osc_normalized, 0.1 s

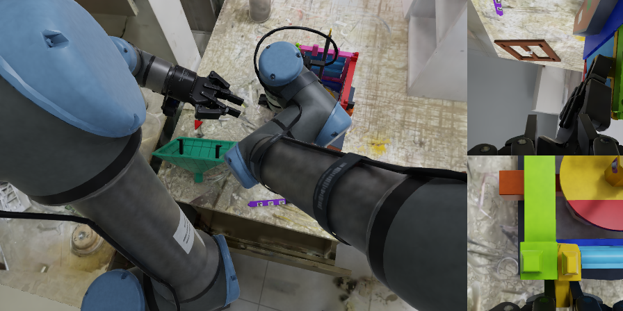R 522 60 169, 27 -2 -96, -8 -100 -1, 11. L 465 171 259, -3 -90 -43, 99 4 -17, 32. Camera 91 7 885, 36 21 -91, 23 -96 -13

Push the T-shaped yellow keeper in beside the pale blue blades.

[0.000, 0.000, 0.000, 0.000, 0.000, 0.000, 0.94, 0.000, 0.000, 0.000, 0.000, 0.000, 0.000, 0.26]
